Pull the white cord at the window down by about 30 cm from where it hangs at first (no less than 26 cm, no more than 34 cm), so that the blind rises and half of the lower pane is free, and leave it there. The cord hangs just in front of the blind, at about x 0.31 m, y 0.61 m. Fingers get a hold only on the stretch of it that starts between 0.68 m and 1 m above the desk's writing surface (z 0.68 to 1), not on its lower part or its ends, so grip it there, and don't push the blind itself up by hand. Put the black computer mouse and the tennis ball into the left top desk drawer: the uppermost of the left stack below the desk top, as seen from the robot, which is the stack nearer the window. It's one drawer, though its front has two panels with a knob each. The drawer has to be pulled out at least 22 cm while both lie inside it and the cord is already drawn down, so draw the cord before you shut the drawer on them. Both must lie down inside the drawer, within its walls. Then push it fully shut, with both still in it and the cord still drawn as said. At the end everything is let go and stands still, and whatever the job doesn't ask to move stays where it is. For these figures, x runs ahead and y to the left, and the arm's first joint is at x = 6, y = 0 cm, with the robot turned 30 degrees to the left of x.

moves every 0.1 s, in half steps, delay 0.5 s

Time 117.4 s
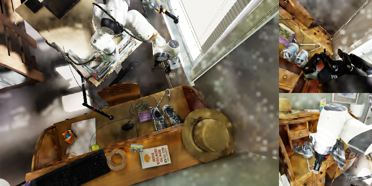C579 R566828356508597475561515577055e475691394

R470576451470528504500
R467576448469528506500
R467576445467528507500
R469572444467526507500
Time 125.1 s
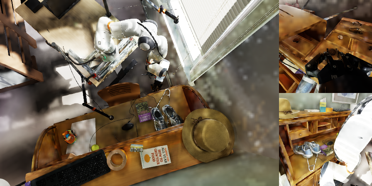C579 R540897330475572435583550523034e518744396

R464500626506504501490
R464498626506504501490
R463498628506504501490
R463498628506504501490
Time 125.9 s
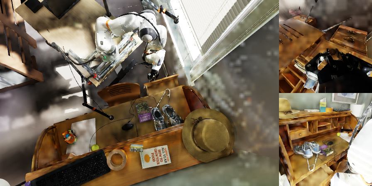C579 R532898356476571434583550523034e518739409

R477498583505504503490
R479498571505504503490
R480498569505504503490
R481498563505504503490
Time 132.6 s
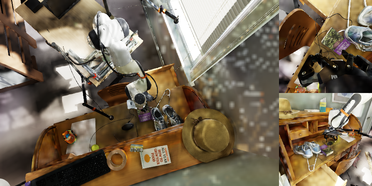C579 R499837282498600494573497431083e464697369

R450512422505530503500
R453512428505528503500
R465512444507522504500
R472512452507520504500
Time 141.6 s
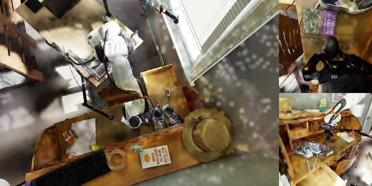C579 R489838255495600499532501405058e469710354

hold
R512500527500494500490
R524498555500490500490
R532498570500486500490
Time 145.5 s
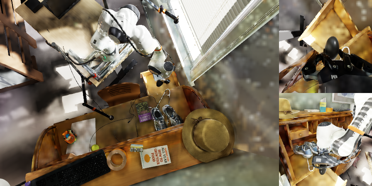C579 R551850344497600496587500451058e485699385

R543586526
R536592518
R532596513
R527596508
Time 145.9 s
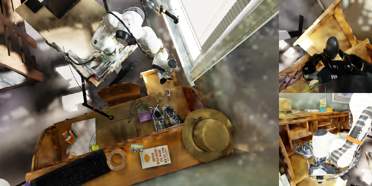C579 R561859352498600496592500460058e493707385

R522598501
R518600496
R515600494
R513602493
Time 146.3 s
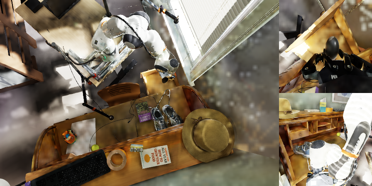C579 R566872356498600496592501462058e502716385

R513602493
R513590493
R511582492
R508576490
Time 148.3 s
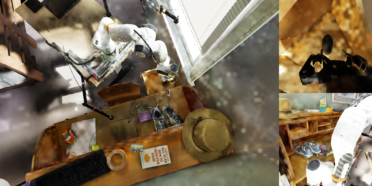C579 R574896356500600494592497461076e513738383

R465470513504496505500
R469486510503496504500
R474490510503496504500
R477488508
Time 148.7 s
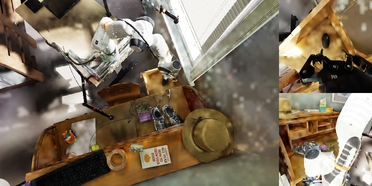C579 R574878355500600494592498460076e508724385

R485486506
R489486503
R495490502
R497496501
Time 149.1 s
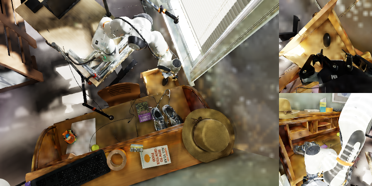C579 R572874356499600494592499460076e505720386

hold
hold
hold
R503504499
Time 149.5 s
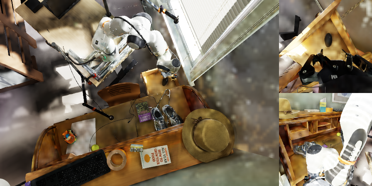C579 R570872357499600495592499462076e504718387

R503504499
R503504499
R503504499
R503504499
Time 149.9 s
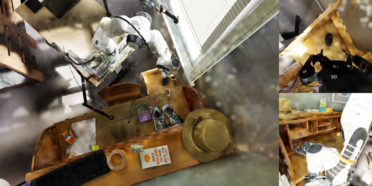C579 R570872357498600495592500462076e504717387

R503504499
R503504499
R503504499
R503504499
R503504499
R503502499
R504502497
R504502497
R504500497
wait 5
R474476481499498502512
R448452462497494501512
R420424442497490501509
R395400433497486501500
R383384430496484500500
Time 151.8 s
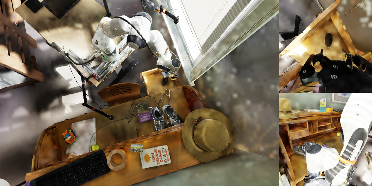C579 R570872357498600495592500462076e504717387

R405406456497486501500
R403406464496486503500
R400404463496484503500
R389398452495482502500
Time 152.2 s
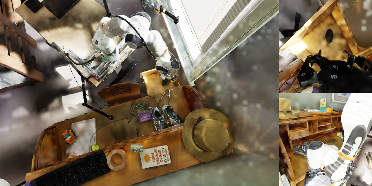C579 R566869350498600494593500463088e501714386

R380388440495480502500
R375384437495480502500
R374382439495480502500
R376384443493480501500
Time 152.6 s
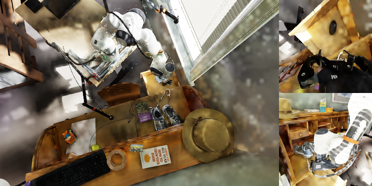C579 R554856340498600492594499467088e490704385

R378386444493480501500
R379388446493480501500
R380390445493480501500
R382390444492480502500
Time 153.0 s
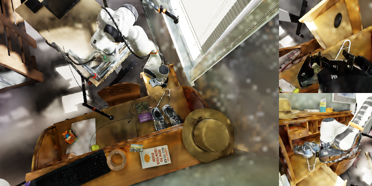C579 R538841327498599489597500474088e476694386

R382392444492480502500
R383392442492480502500
R383396442492480502500
R383400439492480502500
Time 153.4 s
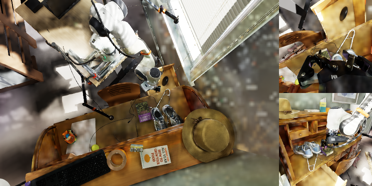C579 R524828317498599487598499480088e463688389

R393416445492482502500
R405428449492484502500
R414438452491486504500
R440458469493488505500
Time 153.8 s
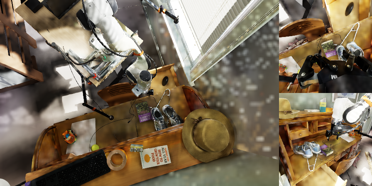C579 R506811305499599484599499488088e448684395

R439462466493488505500
R435462461493488505500
R427458455493488505500
R418456450493488505500
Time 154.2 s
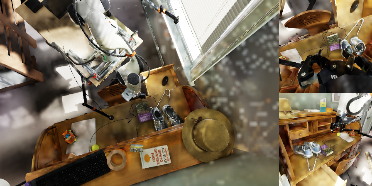C579 R494801297501598482600498494088e440683399

R415456448493490505500
R417460452494490503500
R418464450494492503500
R418468450492492502500
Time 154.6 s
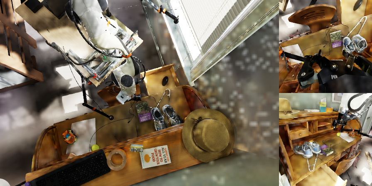C579 R486797291501598480600498497088e437683400

R422470450492494502500
R422476447493494501500
R424480444493494501500
R425484442493494501500
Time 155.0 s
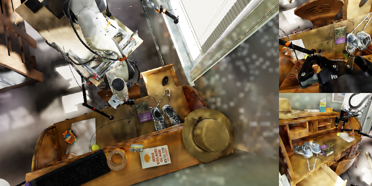C579 R474792283501597478600499501088e435683400

R422490438492494502500
R421494433490494501500
R423496432489494503500
R420500430489494503500
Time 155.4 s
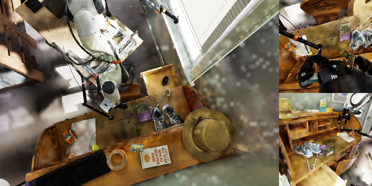C579 R461788276502597475600499503088e434683400

R419500428489496503500
R421502429489496503500
R419506428488496505500
R417510427488494505500
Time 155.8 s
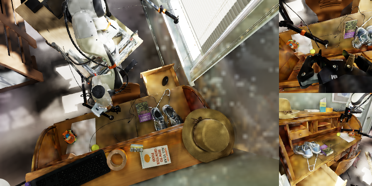C579 R450786269503596473600498504088e435683397

R419512428488494505500
R416518426488496505500
R416524424489496508500
R418528425489496508500
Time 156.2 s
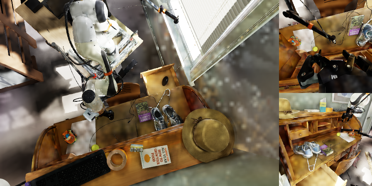C579 R440786262504596471600497505088e437684392

R422538422489496508500
R426546422489496508500
R433550424489496508500
R436558426491496509500
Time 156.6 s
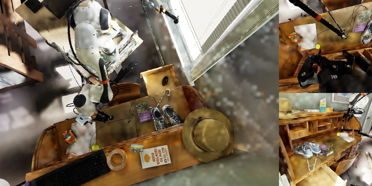C579 R430788253506594468600496507088e441686384

R439564425492496507500
R444566428490498506500
R449572428490498506500
R452578430490498506500
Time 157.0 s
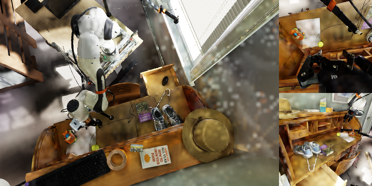C579 R420793245506593464600496508088e445690374

R456576435490496506500
R458580436490496506500
R461580439488498505500
R465574444488498505500
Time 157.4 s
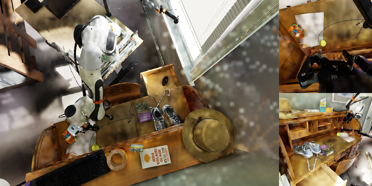C579 R414802237507592462599497510088e446697363

R471556454491498504500
R472546459491500504500
R475536463491500504500
R476530466491500504500
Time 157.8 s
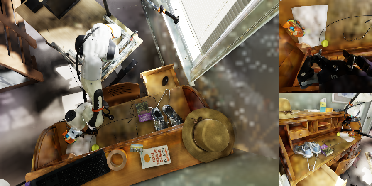C579 R410814229507591460599497512088e445704353

R477528471493500505500
R478524474493500505500
R479522477493500505500
R478520478493500505500
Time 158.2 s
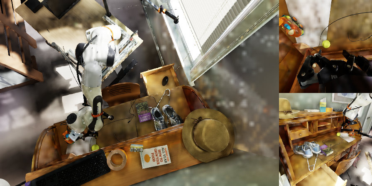C579 R408823224507590458599498512088e443711347

R478518481494500503500
R478518481494500503500
R479514484494500503500
R480508487494500503500
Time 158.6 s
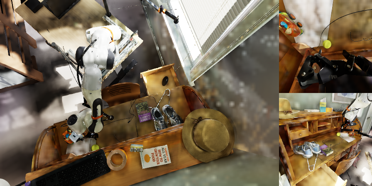C579 R407827222508590457599498513088e442715344

R481504489494502503500
R483502490495502504500
R482502492494502506500
R483502493494502506500
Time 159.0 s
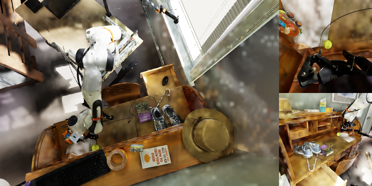C579 R406830220508590456599498513088e441717342

R486502497
R489502499
R493500501
hold
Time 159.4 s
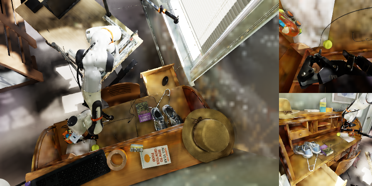C579 R406830219508589455599498513088e441718341

hold
hold
hold
hold
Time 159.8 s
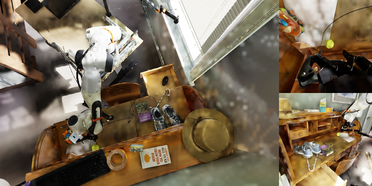C579 R404831218506588454599500512088e440719341

hold
R506524485
R508550470
R510568457
R506586448
R503592440
R504594436
R502574444
R500574443
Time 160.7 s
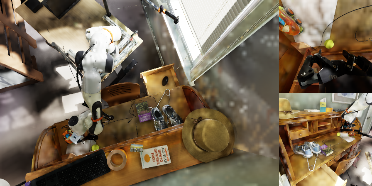C579 R406834216506588454599500514088e440722339

R501576441
R501572445
R501566453
R503560458
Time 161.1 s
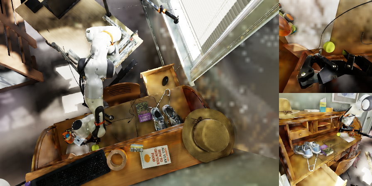C579 R407847210506589454599501515088e439733333

R502540467
R504524477
R503512486502500497460
R503506490502500497460
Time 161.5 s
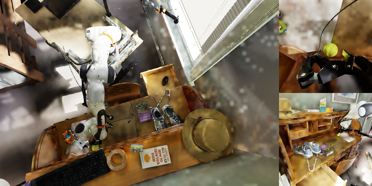C579 R407855205506588454599501514088e438743330

R504504493504500497460
R506506497504500497460
R507506499504500497460
R506506501504500497460
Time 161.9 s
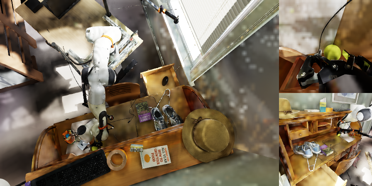C579 R407861201505588453599502513085e437752328

R503506502503500499460
R503506504
R503506504
R503506504
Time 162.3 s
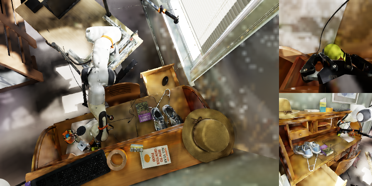C579 R407861200505588453599501513067e437753328

R503506504
R500468521
R497432537503500499490
R497390558504498500490
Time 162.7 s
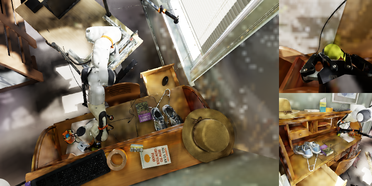C579 R407861200506588453599500513067e437752328

R499350575
R502370570
R510364585506494501490
R514364599506494501490
R516356612508494502490
R516386596506496501490
R519380602504496500490
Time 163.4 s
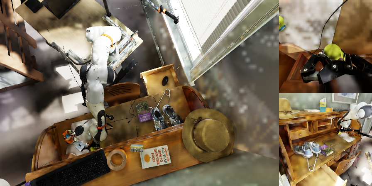C579 R406848203506588453599500512067e438741331

R519374606504496500490
R519360614504498500490
R517386597
R521380598504500497490
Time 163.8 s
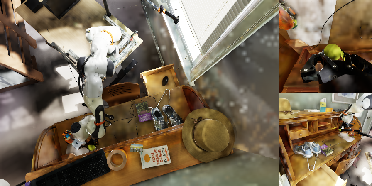C579 R408834209506589455599500514067e440726337

R521376603
R522362608504498497490
R520392591
R523386595501498494490
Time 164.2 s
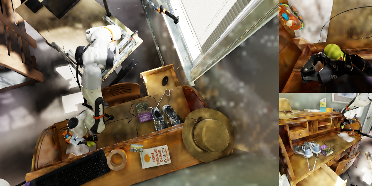C579 R410816220506590457599502516067e442711347

R522388597
R523380599502500497490
R522406581
R520440564499500493490
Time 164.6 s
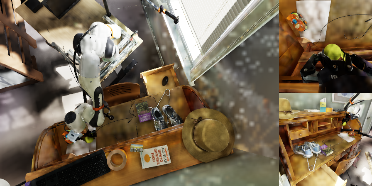C579 R412800229505591459598502518067e443700359

R514472544499500493490
R507492533
R507496524
R506492522
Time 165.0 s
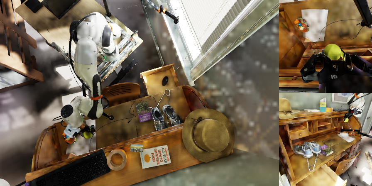C579 R413787236504592461598503518066e442692369

R506488517
R504486514
R501488507
R499494502
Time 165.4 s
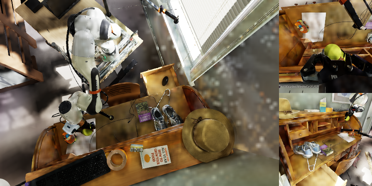C579 R415782241506592462598501518066e440689376

hold
R498502495
R497504494
R497502494
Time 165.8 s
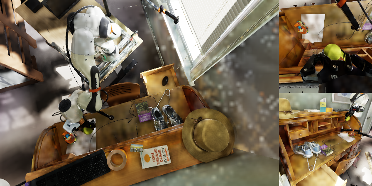C579 R416782243507592461598500518066e440688378

R497502494
R497502494
R498504495
R498504495
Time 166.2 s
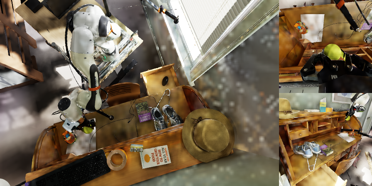C579 R416781244508592461598499518066e439688379

R498504495
R497502496
hold
hold
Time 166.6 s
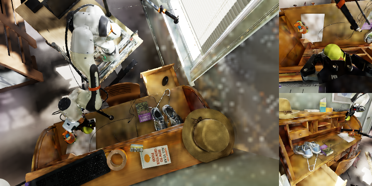C579 R416781244507592461598500518066e439688379

R499498497
R499498497
R499498497
R523498517
R546500537502502501490
